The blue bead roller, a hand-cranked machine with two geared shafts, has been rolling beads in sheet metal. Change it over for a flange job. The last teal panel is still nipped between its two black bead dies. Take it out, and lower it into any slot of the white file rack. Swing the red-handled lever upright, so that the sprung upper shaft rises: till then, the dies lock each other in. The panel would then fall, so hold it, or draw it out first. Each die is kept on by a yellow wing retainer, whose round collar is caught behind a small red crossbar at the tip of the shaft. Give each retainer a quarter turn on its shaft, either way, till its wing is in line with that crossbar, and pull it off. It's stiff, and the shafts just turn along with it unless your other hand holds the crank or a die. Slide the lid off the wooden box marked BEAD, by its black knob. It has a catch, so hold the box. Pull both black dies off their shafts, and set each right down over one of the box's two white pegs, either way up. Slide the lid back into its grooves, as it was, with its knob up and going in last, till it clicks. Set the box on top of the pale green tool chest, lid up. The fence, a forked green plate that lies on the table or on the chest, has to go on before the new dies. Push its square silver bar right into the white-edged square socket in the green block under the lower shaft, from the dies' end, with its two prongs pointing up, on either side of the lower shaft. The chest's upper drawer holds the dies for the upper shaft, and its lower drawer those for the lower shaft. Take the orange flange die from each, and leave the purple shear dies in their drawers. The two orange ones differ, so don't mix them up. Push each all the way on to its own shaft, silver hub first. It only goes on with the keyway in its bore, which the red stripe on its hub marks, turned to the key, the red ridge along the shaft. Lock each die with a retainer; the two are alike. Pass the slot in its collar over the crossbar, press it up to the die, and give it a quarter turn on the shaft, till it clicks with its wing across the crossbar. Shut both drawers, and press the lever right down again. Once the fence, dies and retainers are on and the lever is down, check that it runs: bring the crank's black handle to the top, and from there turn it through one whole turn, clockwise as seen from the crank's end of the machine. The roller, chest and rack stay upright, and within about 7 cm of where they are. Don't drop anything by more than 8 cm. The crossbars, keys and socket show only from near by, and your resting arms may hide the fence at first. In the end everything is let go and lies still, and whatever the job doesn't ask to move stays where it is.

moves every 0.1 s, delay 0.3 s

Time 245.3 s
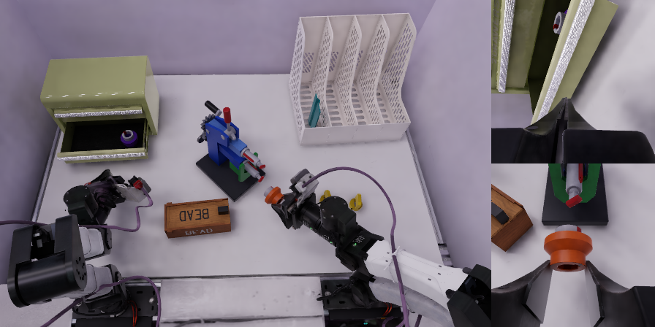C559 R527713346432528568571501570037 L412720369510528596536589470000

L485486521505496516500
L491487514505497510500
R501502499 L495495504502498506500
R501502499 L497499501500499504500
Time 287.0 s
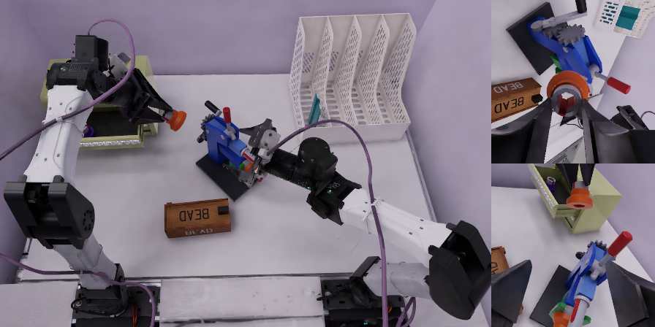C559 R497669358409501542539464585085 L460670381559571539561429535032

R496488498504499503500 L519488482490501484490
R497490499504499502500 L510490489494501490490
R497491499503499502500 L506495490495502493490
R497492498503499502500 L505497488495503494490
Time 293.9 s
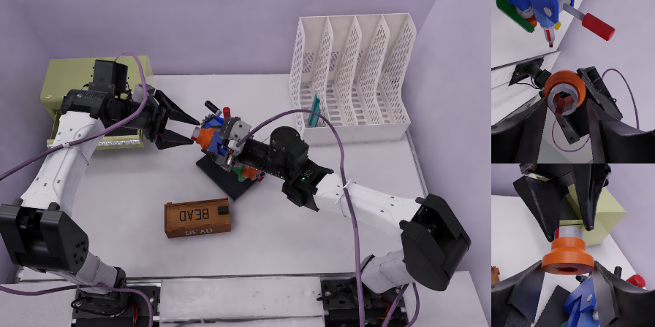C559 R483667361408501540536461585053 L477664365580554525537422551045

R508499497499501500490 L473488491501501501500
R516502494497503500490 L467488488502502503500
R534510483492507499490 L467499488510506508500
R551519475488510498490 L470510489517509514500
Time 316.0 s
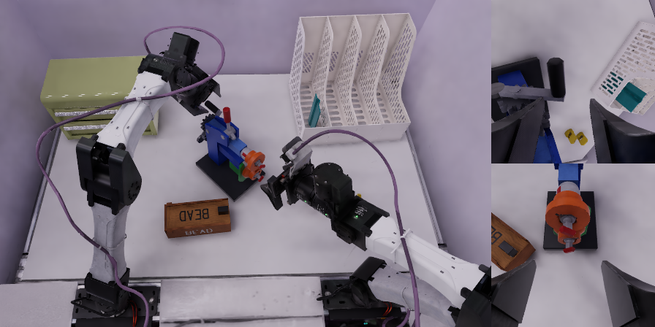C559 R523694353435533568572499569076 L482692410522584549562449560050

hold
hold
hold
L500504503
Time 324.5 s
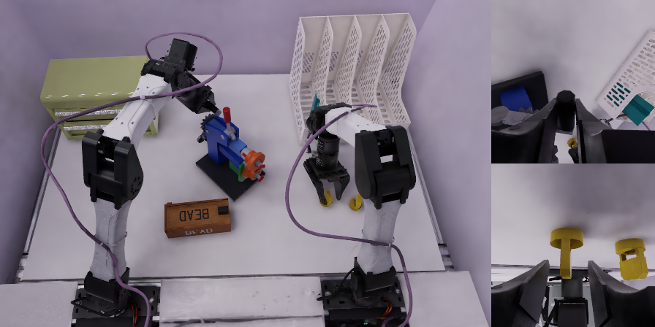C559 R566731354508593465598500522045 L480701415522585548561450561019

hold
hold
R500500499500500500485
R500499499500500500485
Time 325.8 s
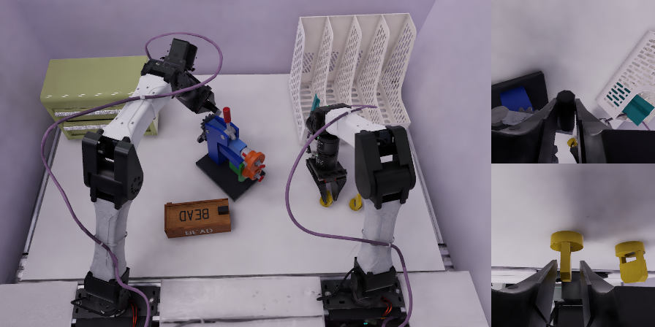C559 R566732354508594466598500522022 L480701415522585548561450561019

hold
R499499500500500500489
R500499500500500500489
R500499500500500500493
hold
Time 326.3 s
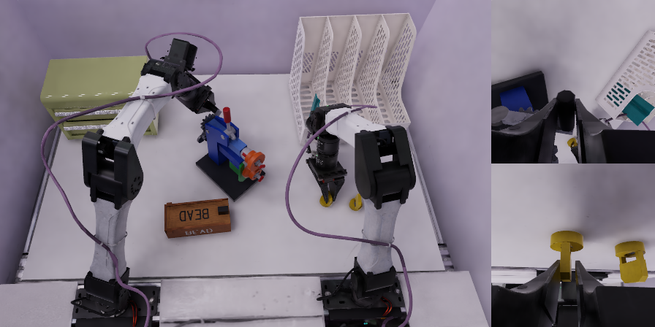C559 R566732354508594466598500522014 L480701415522585548561450561019

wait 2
R500498501501500500490
R500497501
R499488504506500501492
R499479507510500502492
R495470509517501506492
R491464509522503509492
R482469504527508516492
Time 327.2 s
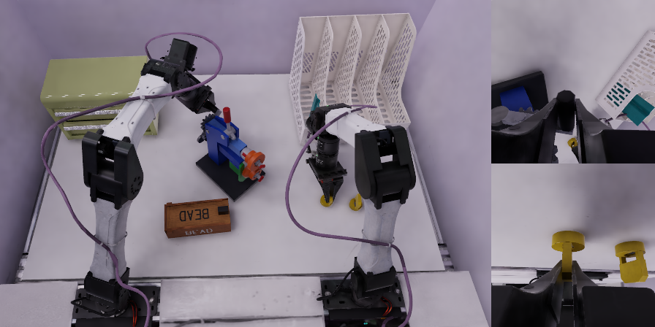C559 R566731354508594466598500522009 L480701415522585548561450561019

R474478501530512522492
R467486499532514528492
R463489502534516532492
R459488507535514537492
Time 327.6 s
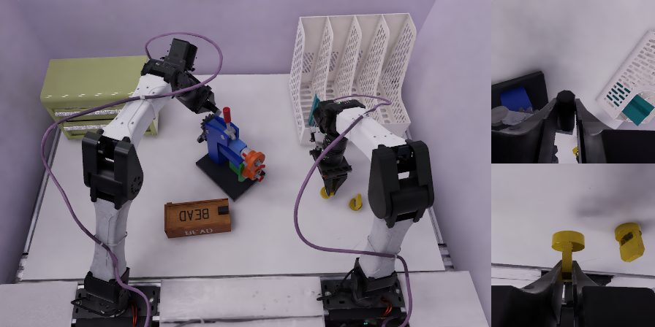C559 R564721354500599485598503519009 L480701415522585548561450561019

R456485510535511540492
R454481513535507542492
R453478513536505543492
R452474512536501543492
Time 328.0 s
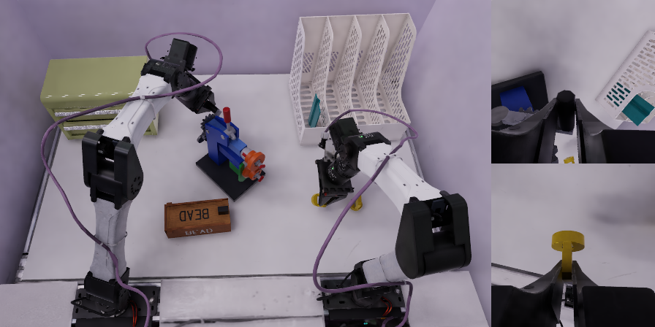C559 R557719346474596512596525509009 L480701415522585548561450561019

R452470510536498543492
R452464510536493543492
R452462508536489542492
R454462513532488535492
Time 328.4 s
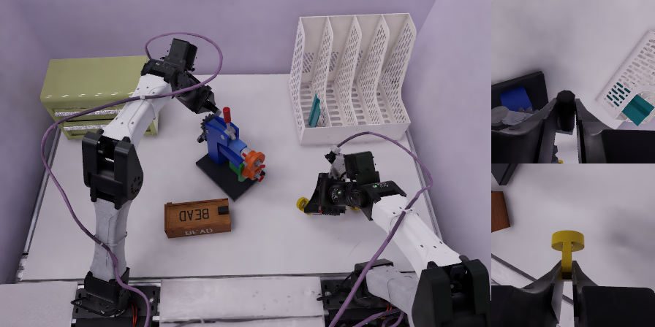C559 R546719342445574538583555512009 L480701415522585548561450561019

R455462518529489529492
R459464524525491521492
R465469527522494515492
R475469524520497511492
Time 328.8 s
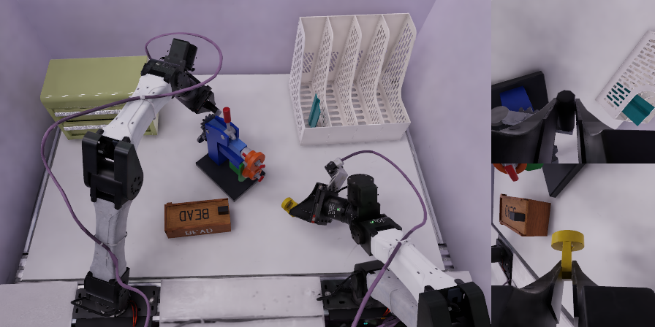C559 R536718341425545548561575526009 L480701415522585548561450561019

R485469521518499508492
R491470518517500507492
R493474514514500505492
R494478512512500504492
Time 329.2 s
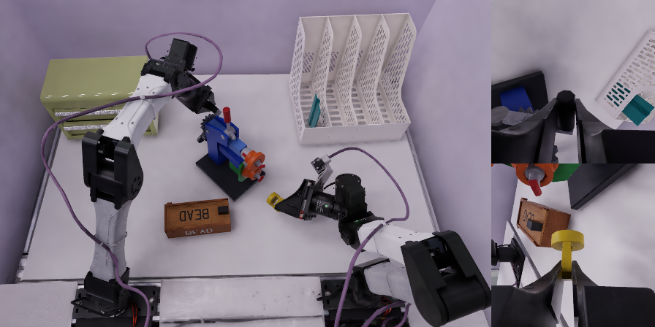C559 R527718345418533546551579534009 L480701415522585548561450561019

R494480510511500503492
R494480510511499503492
R495481509511499503492
R497485508509500503492
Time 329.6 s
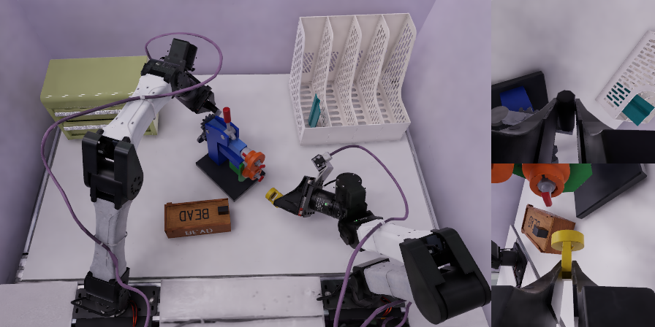C559 R527716346417530548549579537009 L480701415522585548561450561019

R498490505506500502492
R499495502504500501492
hold
hold
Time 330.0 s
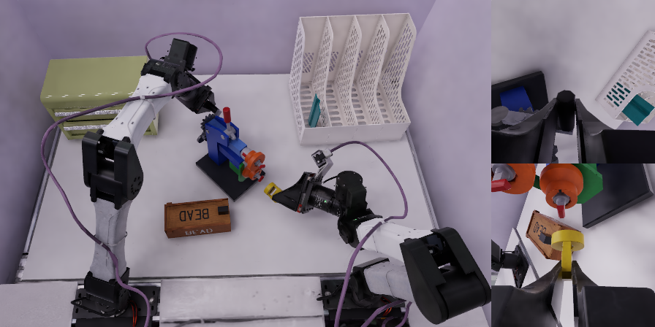C559 R526712349416524549547577543009 L480701415522585548561450561019

R501502499
R501503499
R501503499
R501503499
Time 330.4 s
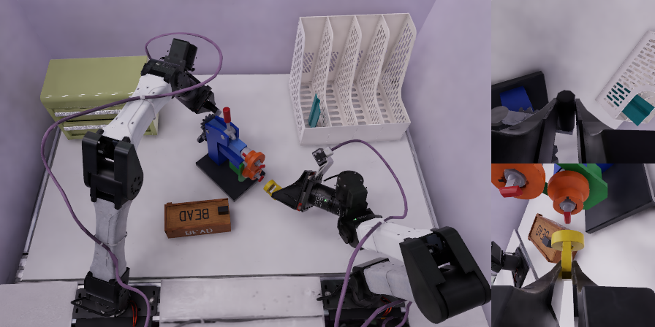C559 R525710349416521550547576546009 L480701415522585548561450561019

R501503499
R501503499
R501503499
R501503499
R501503499
R501503499
R501502499
R501502499
R500502498
R500502498
R497501502499499500492
R493500507
R490498510499499501492
R487492513
R489486513504499504492
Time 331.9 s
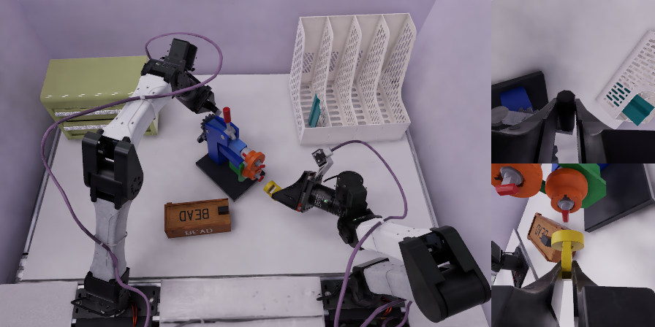C559 R525711349416523550547576544009 L480701415522585548561450561019

R492484511505500504492
R495485508504500504492
R495485507504500503492
R495485507503500503492
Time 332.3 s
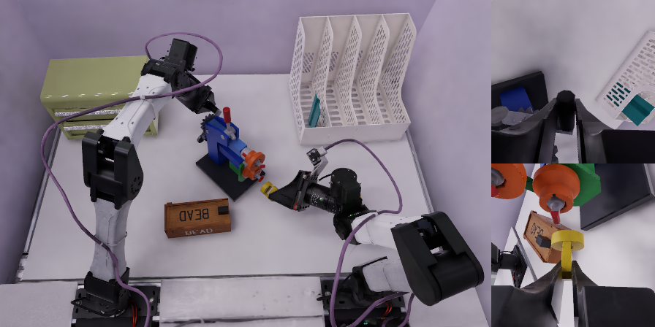C559 R523714350416526548548577542009 L480701415522585548561450561019

R495486507503500503492
R496487506503500503492
R497492503502500502492
R499496500
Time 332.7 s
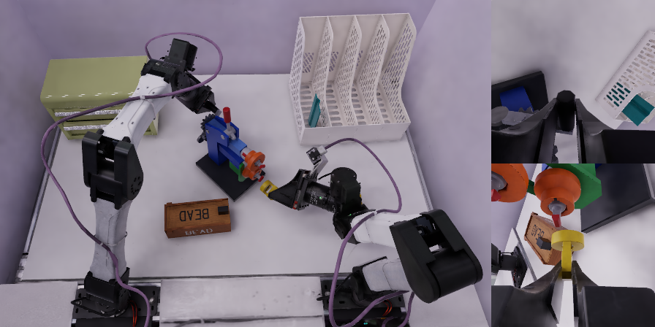C559 R523713351416524548547577543009 L480701415522585548561450561019

hold
hold
hold
R500499500
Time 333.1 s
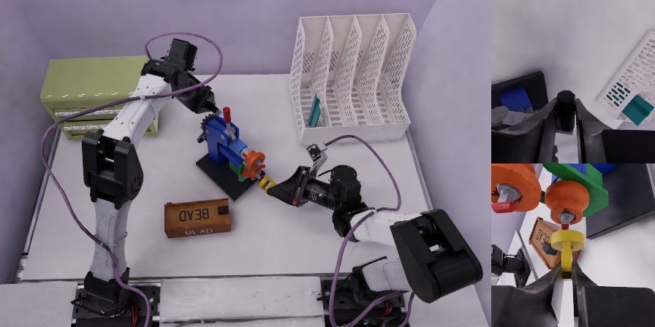C559 R522710352415522548545577544009 L480701415522585548561450561019

R500498501
R499498501
R499498501
R499499501
hold
R499501501
R499502501
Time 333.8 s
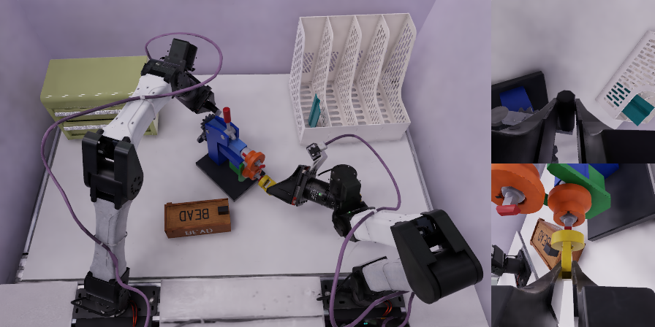C559 R522710353415521548545577545009 L480701415522585548561450561019

R499502500
R500503501
R500504501
R499503501
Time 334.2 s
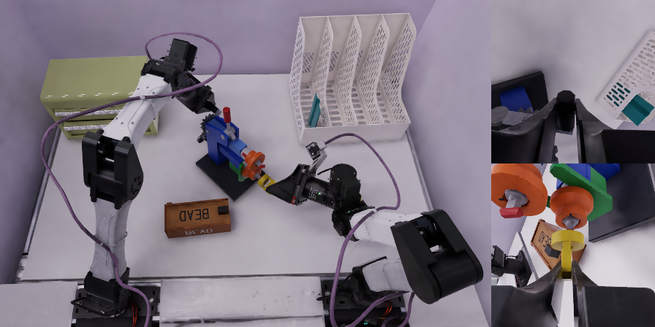C559 R521709353415521549545577546009 L480701415522585548561450561019

R499503501
R499503501
R499503502
R498503502
R498503502
R498503502
R499502502
R499502502
R499501502
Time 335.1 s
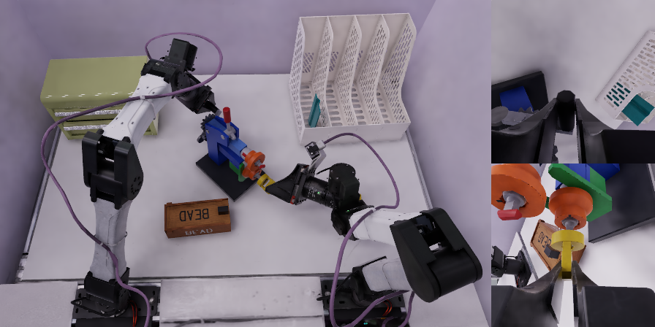C559 R521709353415521548545577545009 L480701415522585548561450561019

R499501502
R498501502
R498501503
R497501503
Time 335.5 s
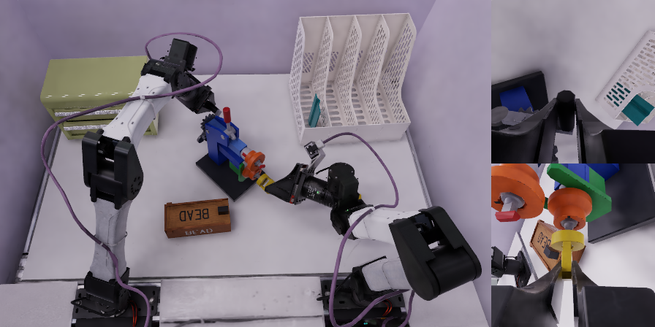C559 R521710354415522548545577545009 L480701415522585548561450561019

R498501503
R497501504
R496501505
R494501506
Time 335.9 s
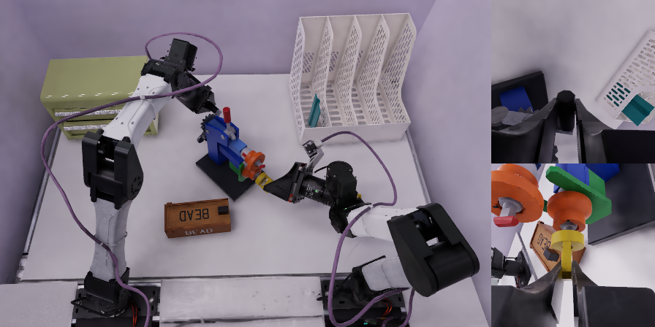C559 R520710354415522548545577544009 L480701415522585548561450561019

R494501506
R495501505
R495500506
R500500500
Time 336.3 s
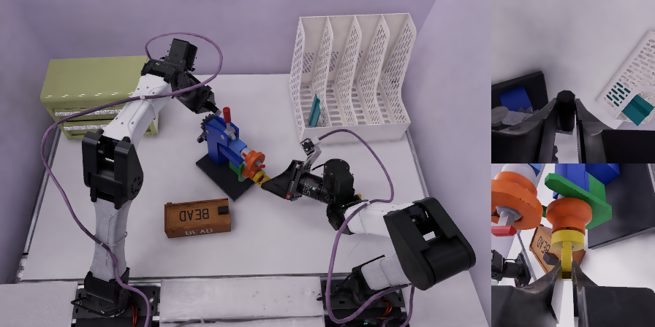C559 R518710356415522548545577544009 L480701415522585548561450561019

R500500500500500500492
hold
hold
R500500500506501495492
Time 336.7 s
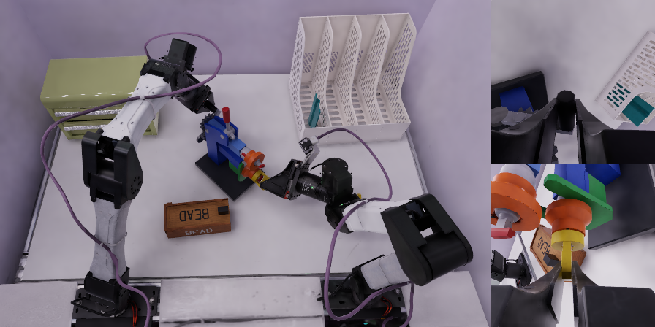C559 R518710356415522548544578544009 L479701415521585548561450561019

R500501501511501489492
R500501501517501483492
R501501502522501479492
R501501503524501476492
R501501503526500475492
R501501503526500473492
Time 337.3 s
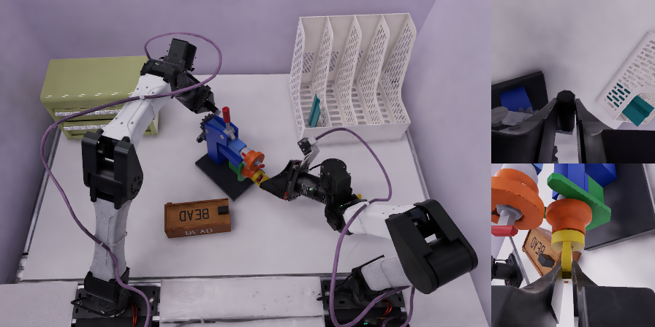C559 R518710356417525551551570549009 L479701415521585548561450561019

R501501504526500473492
R502501504526500473492
R501500504526500473492
R501500504526499473492
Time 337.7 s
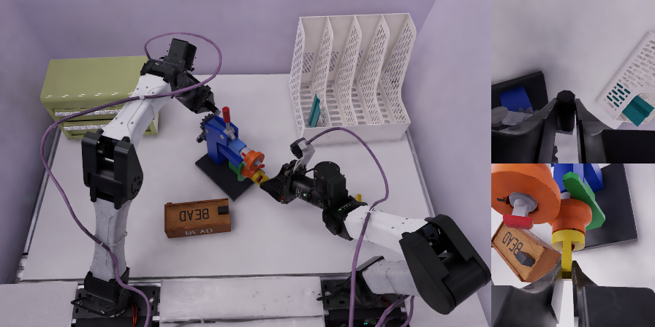C559 R518710356424530558565545562009 L479701415521585548561450561019

R501499504526499473492
R502499504525499473492
R502499503525500473492
R502499503525500473492
